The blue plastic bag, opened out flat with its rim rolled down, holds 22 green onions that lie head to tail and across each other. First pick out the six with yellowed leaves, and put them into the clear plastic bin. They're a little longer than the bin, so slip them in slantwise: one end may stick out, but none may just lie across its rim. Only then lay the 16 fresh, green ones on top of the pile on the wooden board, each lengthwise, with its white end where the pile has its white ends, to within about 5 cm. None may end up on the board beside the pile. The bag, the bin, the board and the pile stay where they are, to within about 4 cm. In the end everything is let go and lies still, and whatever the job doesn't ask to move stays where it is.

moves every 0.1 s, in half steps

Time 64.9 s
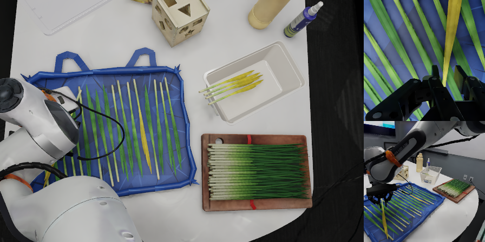C577 R435707280500600499403500525027e504586199

R495510513
R496506504
R496502498
R496498496
R499494493
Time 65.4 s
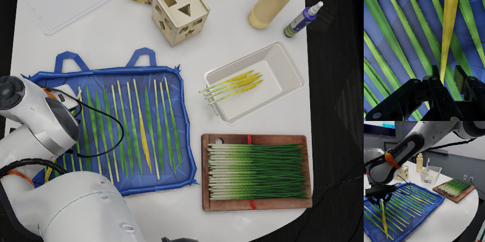C577 R434709282500600500403500526027e504588200

R502494493
R504496493
R506496495
R504496496
R503496497
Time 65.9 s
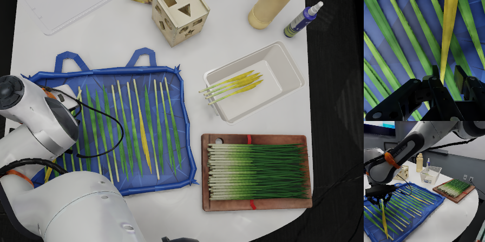C577 R435709281500600499403500526027e504588200

R503496497
R503496497
R503496497
R503496497
R503498497
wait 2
R503500497
hold
R500506500
R497510503
R496512504
R496516504
R496522504
R496526504
